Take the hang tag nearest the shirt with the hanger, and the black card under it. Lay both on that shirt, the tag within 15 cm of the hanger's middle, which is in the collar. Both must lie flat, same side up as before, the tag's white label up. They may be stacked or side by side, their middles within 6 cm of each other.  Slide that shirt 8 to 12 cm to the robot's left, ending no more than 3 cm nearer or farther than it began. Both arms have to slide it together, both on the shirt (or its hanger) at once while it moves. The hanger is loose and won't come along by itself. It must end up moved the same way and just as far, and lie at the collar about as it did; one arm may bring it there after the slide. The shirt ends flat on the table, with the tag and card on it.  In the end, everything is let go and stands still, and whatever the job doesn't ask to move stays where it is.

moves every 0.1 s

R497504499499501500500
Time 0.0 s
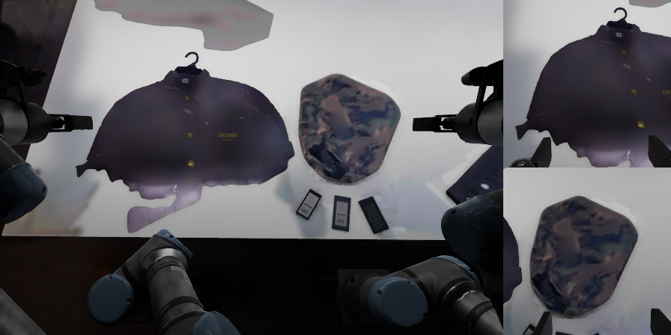C570 R599644328498588547600501503088 L396643326501588547600497502087

R494508497498502500500
R486520493496505501500
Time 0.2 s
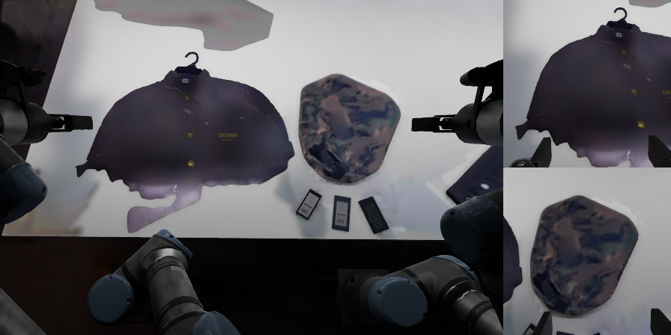C570 R599645327498588547600501502088 L396643326501588547600497502087

R479530489494507501500
R467546484491511502500
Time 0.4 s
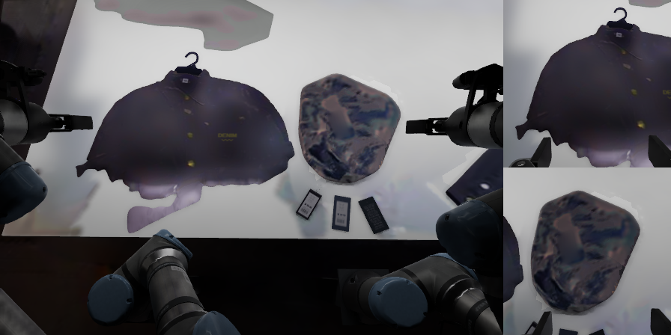C570 R596648326499590545600501499088 L396644326501588547600497502087

R458559479489514503500
R449570475487516503500
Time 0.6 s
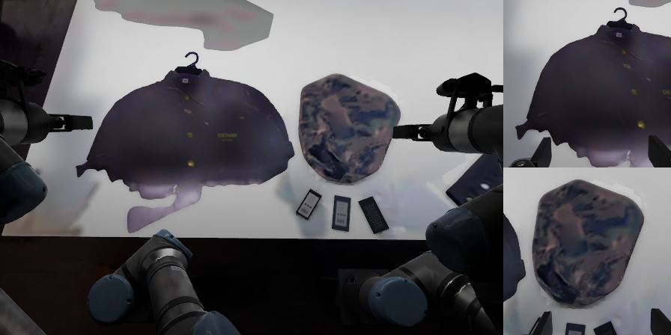C570 R591654324500591541600503494088 L396644326501588547600497502087

R444578472485518503500
R441582470485519503500
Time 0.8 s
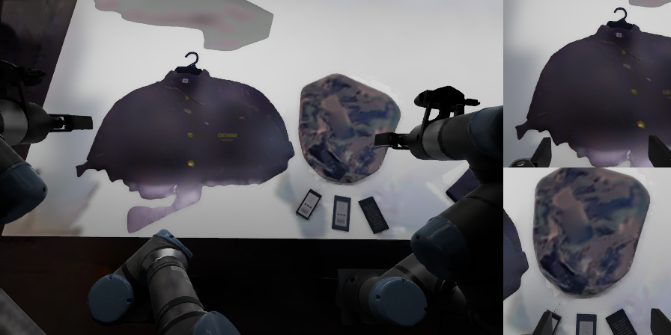C570 R585663321501594535599504486088 L396644326501588547600497502087

R439585469484520503500
R438586469484521503500
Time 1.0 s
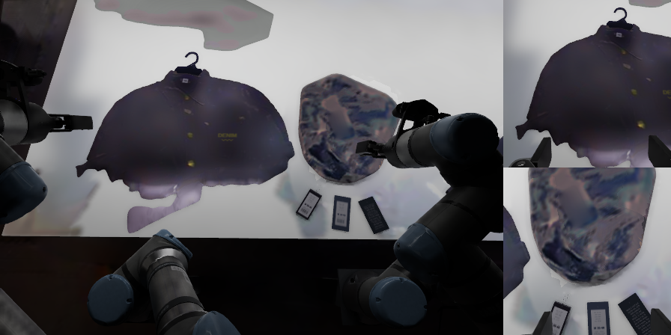C570 R577674318502596529597504478088 L396644326501588547600497502087

R437587468483521504500
R437587468483521504500
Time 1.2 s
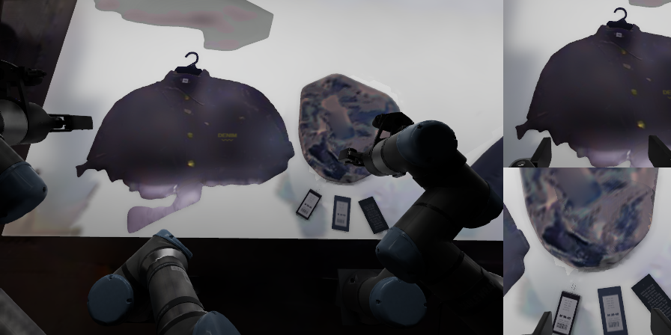C570 R569684315503598522595504469088 L396644326501588547600497502087

R438587468484520504500
R442590470484520504500
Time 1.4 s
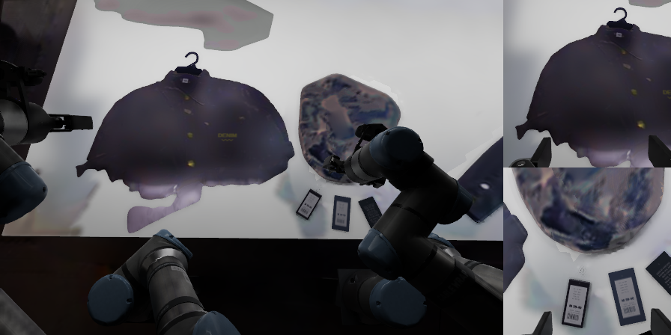C570 R561694311502599515592504461088 L396644326501588547600497502087

R445592472484520503500
R455590476486516503500
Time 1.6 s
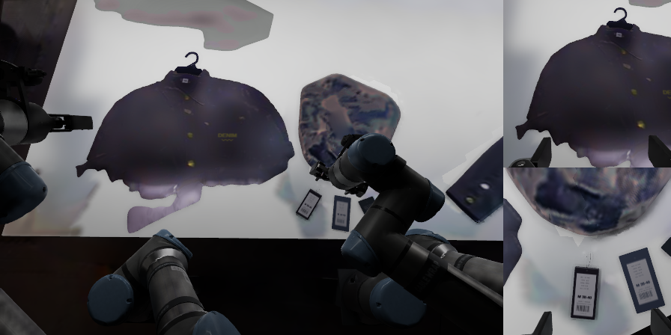C570 R554705308501600508588503453088 L396644326501588547600497502087

R463588480489513502500
R474578485493508501500
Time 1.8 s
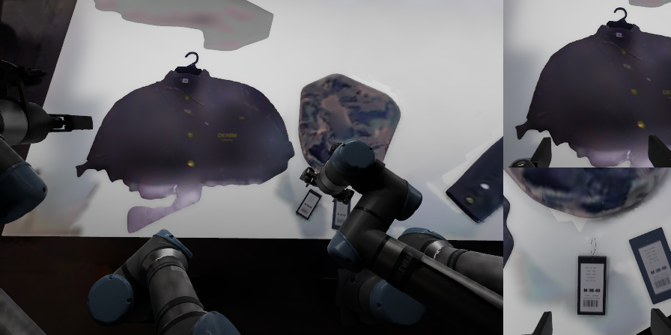C570 R549716306500600503585501448088 L396644326501588547600497502087

R483569490496505501500
R490553493498502500500
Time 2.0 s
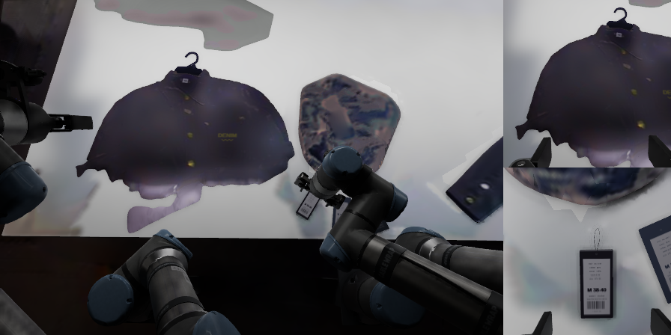C570 R547725304500600501584500446088 L396644326501588547600497502087

R495540496
R497525498
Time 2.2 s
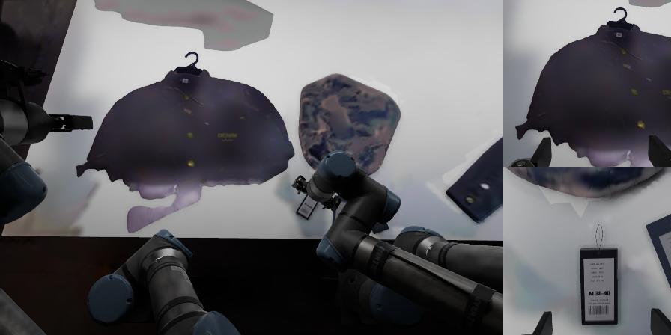C570 R546730304500600500584500446088 L396644326501588547600497502087

R499515499
R499508499
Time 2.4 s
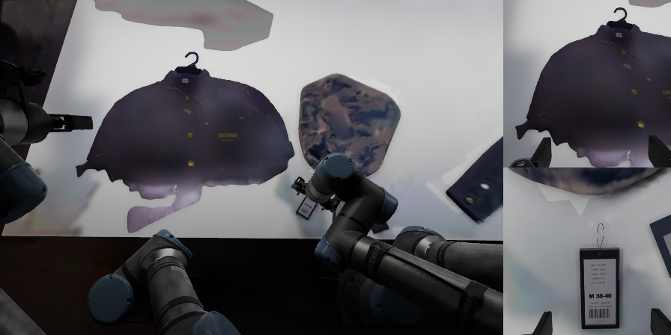C570 R546732304500600500584500446088 L396644326501588547600497502087

R500504499
R500502499
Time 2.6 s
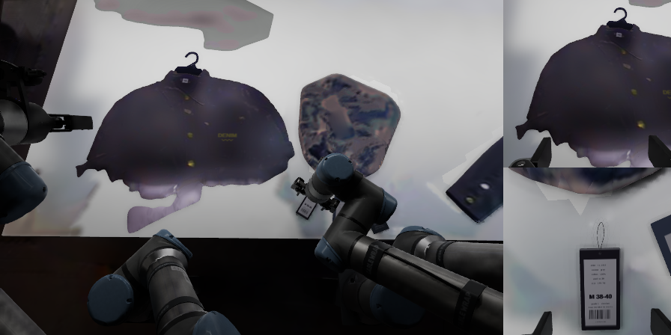C570 R546733304500600500584500446088 L396644326501588547600497502087

hold
hold
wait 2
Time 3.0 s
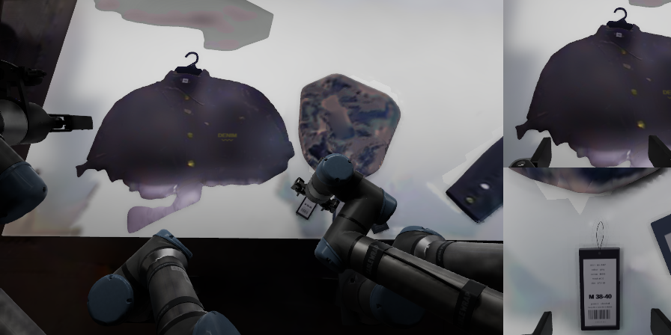C570 R546733304500600500584500446088 L396644326501588547600497502087

R501506501500500500472
R502511501500500500472
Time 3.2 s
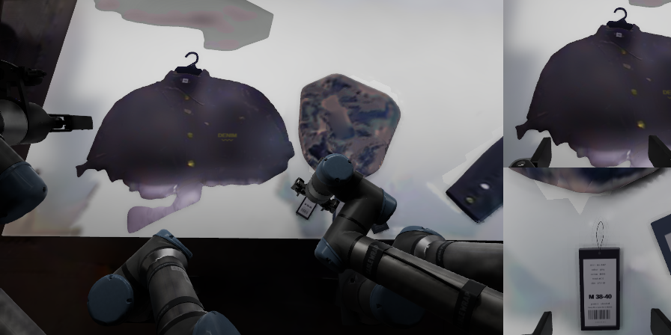C570 R546733304500600500584500446088 L396644326501588547600497502087

R503521501500499500472
R504529501
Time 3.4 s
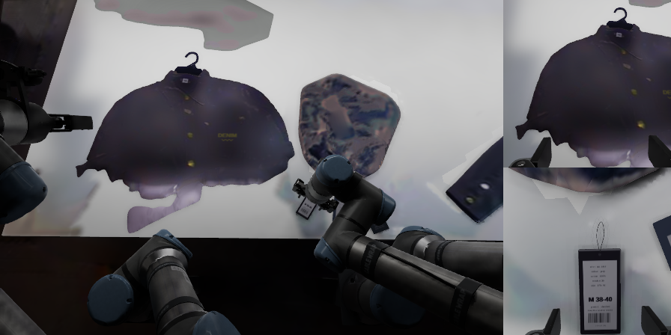C570 R546735304500600500584500446068 L396644326501588547600497502087

R503531501500499500486
R503531501
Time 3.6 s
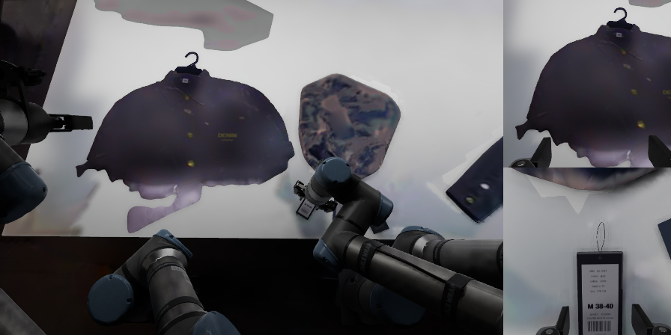C570 R547739304500600500584500446060 L396644326501588547600497502087

R502525500
R501519500
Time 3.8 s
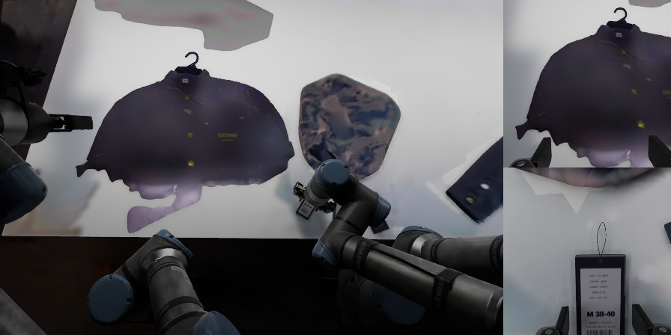C570 R547743304500600500584500446060 L396644326501588547600497502087

R501512500
R501507500
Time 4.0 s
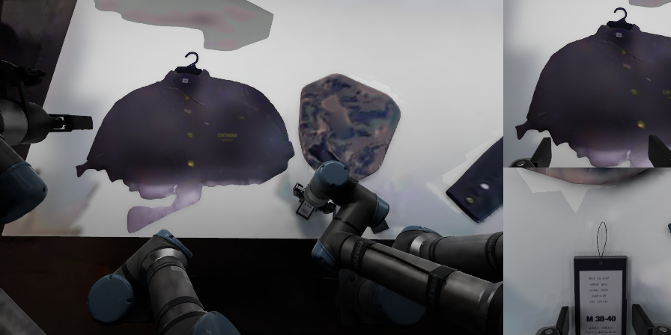C570 R547744304500600500584500446060 L396644326501588547600497502087

R501503500
R500501501
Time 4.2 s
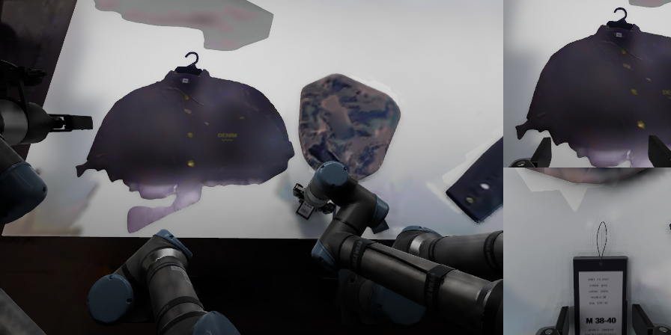C570 R547745304500600500584500446060 L396644326501588547600497502087

R500500501
hold
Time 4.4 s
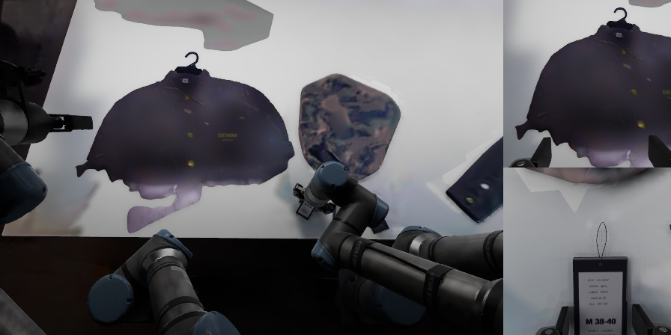C570 R547745304500600500584500446060 L396644326501588547600497502087

hold
hold
R499499500500500500483
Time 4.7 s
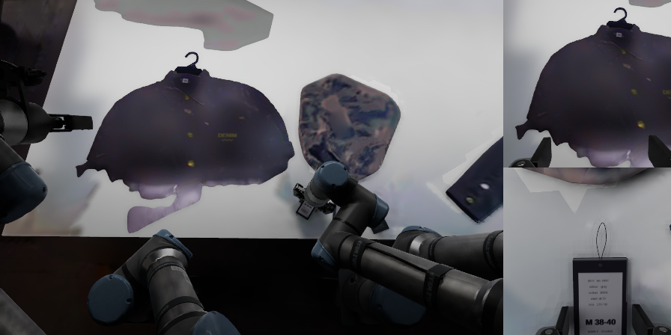C570 R547745304500600500584500446060 L396644326501588547600497502087

R500499500500500500483
R500499500500500500483
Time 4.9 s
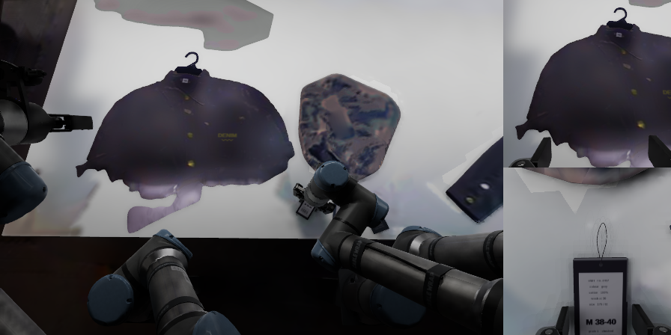C570 R547745304500600500584500446054 L396644326501588547600497502087

hold
R500498500500500500495
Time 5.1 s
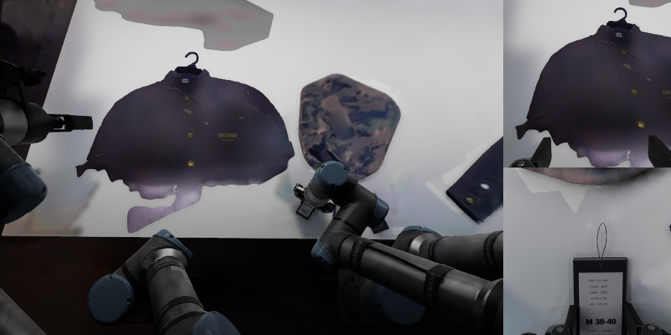C570 R547745304500600500584500446047 L396644326501588547600497502087

hold
R500496500
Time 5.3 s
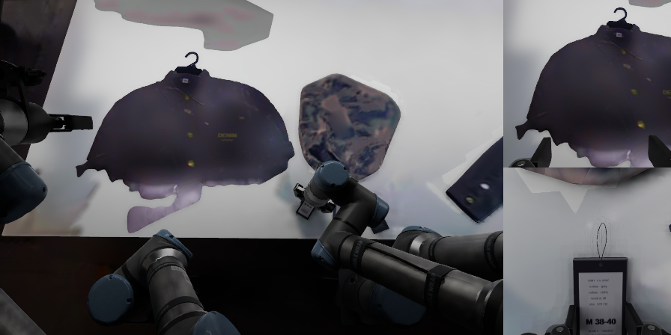C570 R547745304500600500584500446047 L396644326501588547600497502087

R500493500
R498481501
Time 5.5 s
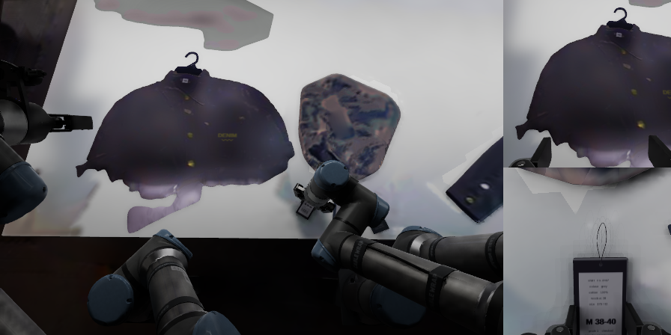C570 R547744304500600500584500446047 L396644326501588547600497502087

R497470503
R489462511
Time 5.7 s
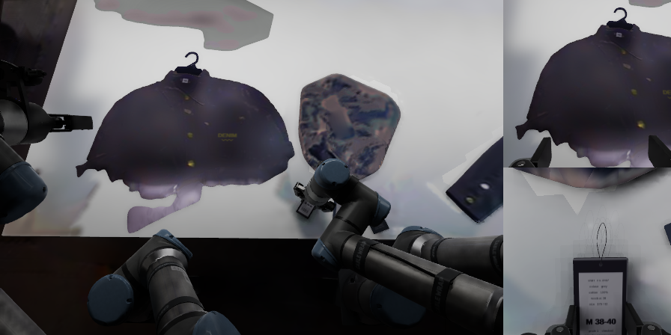C570 R547741304500600500584500446047 L396644326501588547600497502087

R483457518
R478461523
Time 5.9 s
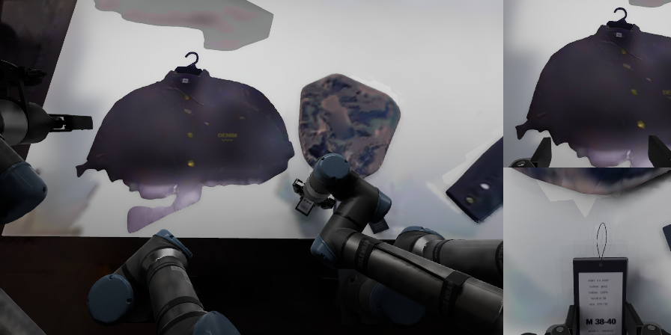C570 R545736306500600500584500446047 L396644326501588547600497502087

R476466526
R480474522
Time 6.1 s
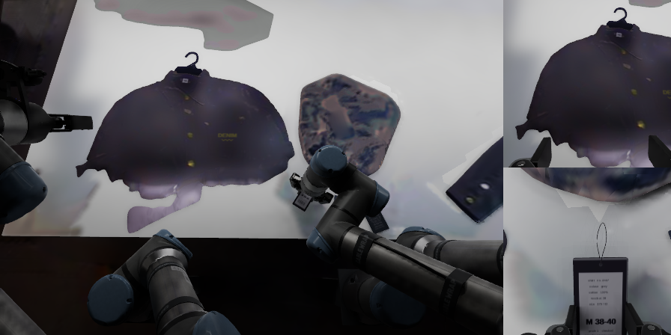C570 R542731309500600500584500446047 L396644326501588547600497502087

R484482518
R489489512
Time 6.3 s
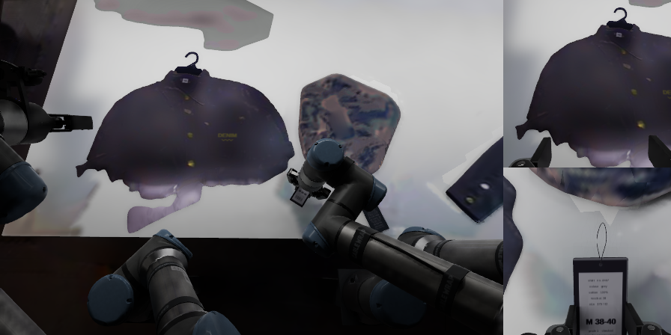C570 R540728312500600500584500446047 L396644326501588547600497502087

R494494507
R497498504
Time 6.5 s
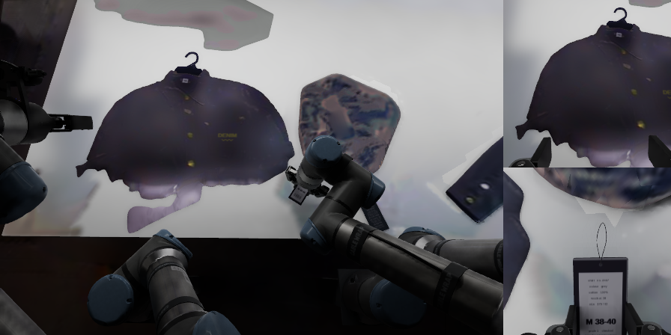C570 R539727313500600500584500446047 L396644326501588547600497502087

R499499502
hold
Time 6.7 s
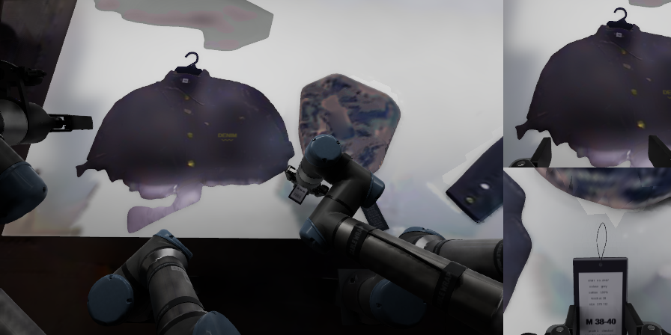C570 R539727313500600500584500446047 L396644326501588547600497502087

hold
hold
hold
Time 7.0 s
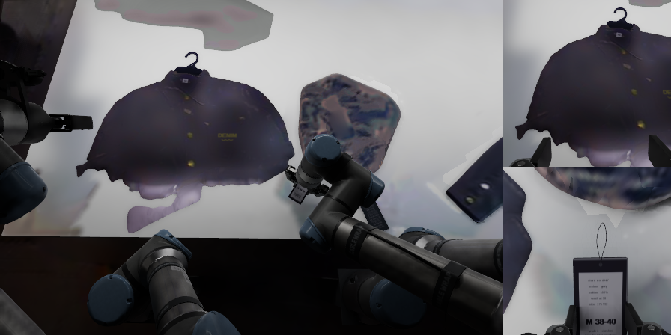C570 R539727313500600500584500446047 L396644326501588547600497502087

R496501503500499500490 L499501503500500500460
R493501507501498500490 L499503506500500500460
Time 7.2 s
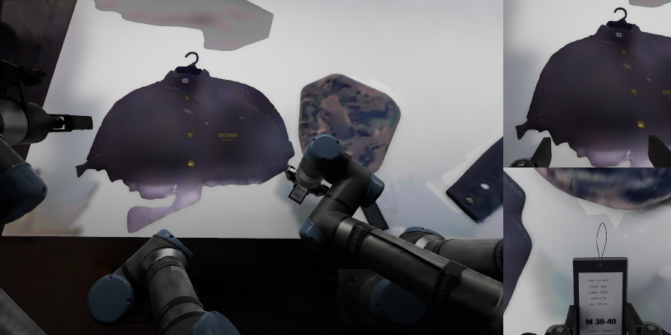C570 R539727313501600500585500447047 L396644326501588547600497502087

R483500517501494501490 L497507515499501500460
R474500527502491501490 L496510523
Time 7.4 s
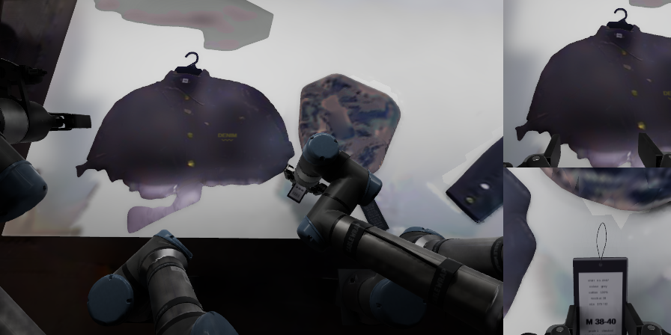C570 R537727315500600500586500448047 L396644328501588547600497502066

R460499542503486501490 L493516536498502500461
R448499553504482500490 L491520546498503501476
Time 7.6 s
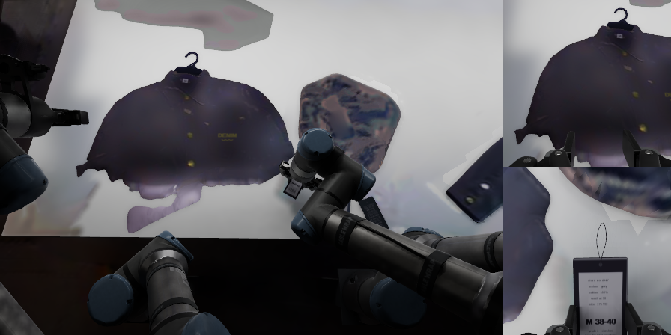C570 R533727319500600501588501453047 L395646331502589546600497502047

R438499564504479500490 L489525558497504501487
R431499571504476500490 L487528567497505501487
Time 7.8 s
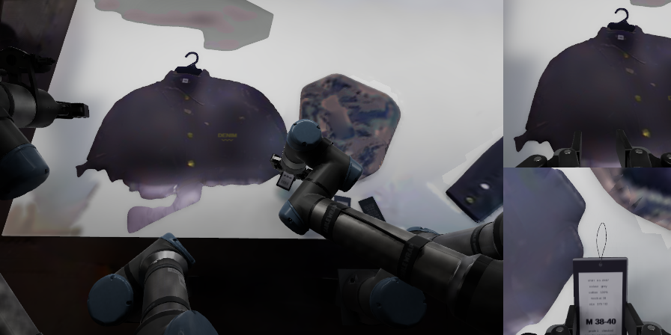C570 R526727327500600503592501460047 L394649338502589545600498500035

R427499575505475500490 L486532574497505501500
R425499577505474500490 L486534578497505501500
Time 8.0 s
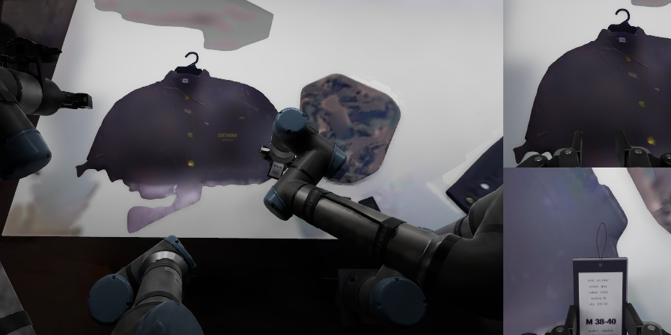C570 R517727336499600505595502470047 L393652346503590544600498498034

R424499578505474500490 L485535580497505501500
R424499578505474500490 L485535581497505501500
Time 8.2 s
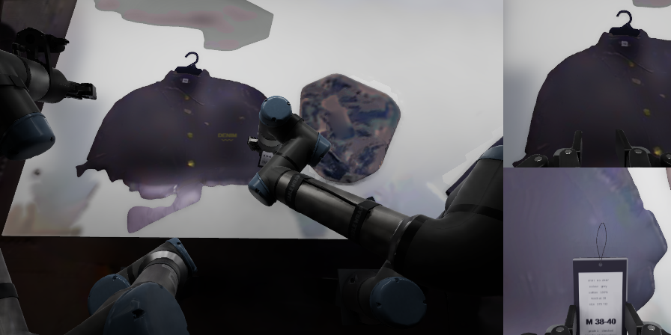C570 R508727345499600507598503481047 L391657356503590543600498496034

R424499579505474500490 L485536582496505501500
R424500579505474500490 L485536582496505501500
